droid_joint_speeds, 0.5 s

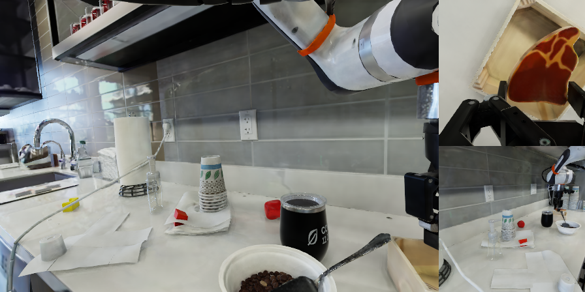R joints -14 27 -20 -101 11 127 -91, 557 -342 91, 0 0 -100, -79 61 0, 66. Camera 130 -317 268, 70 71 -9, 71 -71 -6

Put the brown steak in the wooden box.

[-0.05, 0.16, 0.07, -0.04, 0.06, 0.20, -0.04, 0.69]
